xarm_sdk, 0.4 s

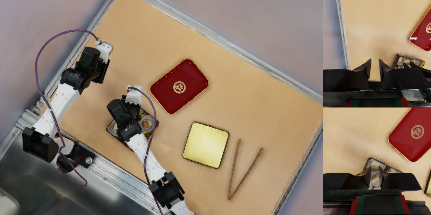R 293 174 90, 61 26 -75, 35 -94 -4, 25. L 337 348 170, 49 6 -87, 13 -99 0, 27. Camera 183 -42 1485, 12 8 -99, 52 -85 0
right.set_servo_cartesian([292.6, 174.0, 90.4, -176.7, -41.6, 18.1])
right.set_gripper_position(258)
left.set_servo_cartesian([337.3, 347.7, 169.7, 179.8, -29.7, 7.5])
left.set_gripper_position(278)

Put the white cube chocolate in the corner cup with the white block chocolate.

right.set_servo_cartesian([286.5, 178.2, 63.9, -179.5, -41.0, 18.6])
right.set_gripper_position(151)
left.set_servo_cartesian([337.3, 347.6, 169.8, 179.8, -29.7, 7.3])
left.set_gripper_position(282)
